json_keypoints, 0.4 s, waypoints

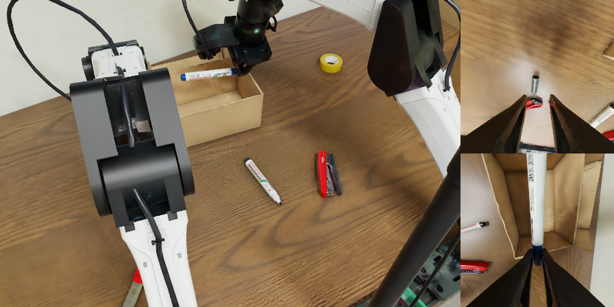R 494 -100 145, 23 4 -97, 95 -25 21, 14. L 402 157 66, -4 1 -100, 20 -98 -2, 36. Camera -93 260 694, 56 -32 -76, -50 -87 0
{"right": {"points": [467.0, -104.4, 261.6, 478.4, -95.9, 141.2, 510.6, -104.3, 148.5]}, "left": {"points": [406.5, 155.5, 185.8, 407.3, 129.5, 65.4, 396.1, 184.0, 66.4]}}

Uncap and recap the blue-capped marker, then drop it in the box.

{"right": {"points": [475.5, -109.5, 251.0, 495.5, -107.8, 132.3, 514.6, -111.2, 137.2]}, "left": {"points": [407.6, 155.0, 186.9, 409.0, 128.2, 66.6, 397.8, 183.2, 67.3]}}
